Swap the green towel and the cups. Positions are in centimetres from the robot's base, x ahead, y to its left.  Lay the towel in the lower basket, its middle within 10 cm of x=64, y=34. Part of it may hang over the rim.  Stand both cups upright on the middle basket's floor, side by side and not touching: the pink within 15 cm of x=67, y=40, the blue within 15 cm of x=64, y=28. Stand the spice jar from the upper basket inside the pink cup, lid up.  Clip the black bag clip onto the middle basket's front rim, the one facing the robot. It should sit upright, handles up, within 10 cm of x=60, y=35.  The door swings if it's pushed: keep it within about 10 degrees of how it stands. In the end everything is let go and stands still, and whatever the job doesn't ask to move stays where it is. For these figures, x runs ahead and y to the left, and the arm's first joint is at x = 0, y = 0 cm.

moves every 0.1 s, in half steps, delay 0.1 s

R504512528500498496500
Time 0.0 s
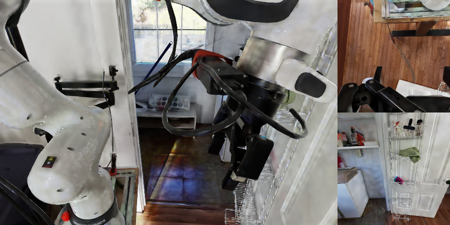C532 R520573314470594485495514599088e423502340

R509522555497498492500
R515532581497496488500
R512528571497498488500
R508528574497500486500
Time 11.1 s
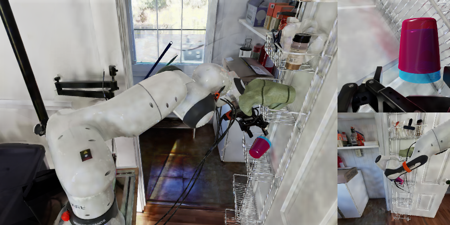C532 R613664449547575453458565563088e511575392

R496492500
R498494500
hold
hold
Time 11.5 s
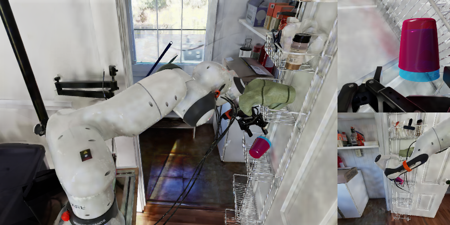C532 R613663449547575453458566563088e511573392

R502502496
R502502496
hold
hold
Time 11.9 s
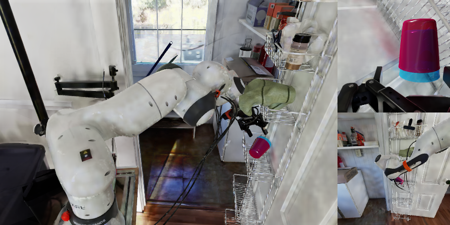C532 R613663449547575453458566563088e511573392

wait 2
R504504500502506496494
R508510499504508496494
R508512501506508496495
R510518503507510493500
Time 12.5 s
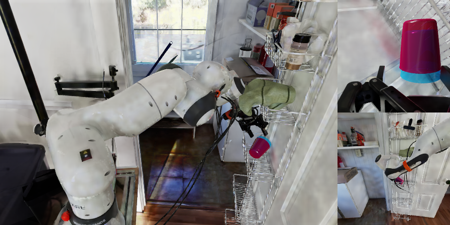C532 R613663448547575453460565564082e511573392

R512522505509510493500
R513524507507510493500
R517526507510510495500
R517528509509510493500
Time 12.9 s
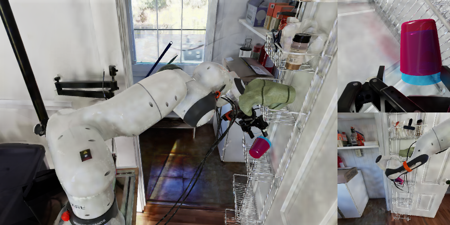C532 R613665448546575453465564568082e511575392

R517526511509510493500
R517526507511510493500
R516526505511512493500
R514520505510510495500
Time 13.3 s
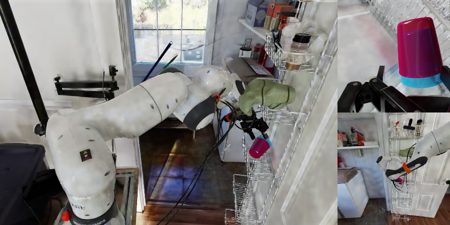C532 R615667447545576453470562572082e511577392

R514518501510510495500
R514516497512510495500
R512516495512510495500
R511516491510510495500
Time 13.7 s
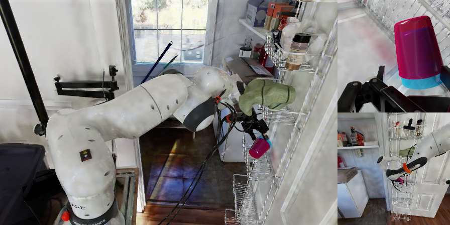C532 R615668447545577454475560576082e511578391

R509518485510510497500
R507516485508508497500
R507514485506506497500
R507512483504504498500
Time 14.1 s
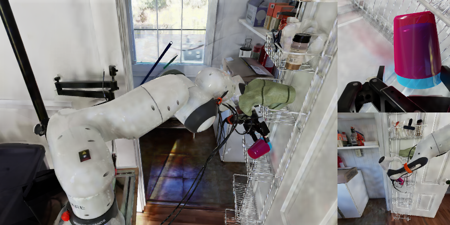C532 R617670445544578455479557579082e512578390

R505508488
R503508488
R505510486
R503508488
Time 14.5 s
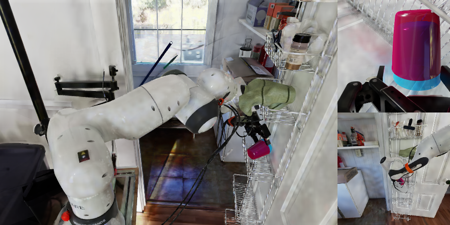C532 R617672443543578455480557580082e513577389

R503510492502498500500
R503512494
R504510498
R502512500
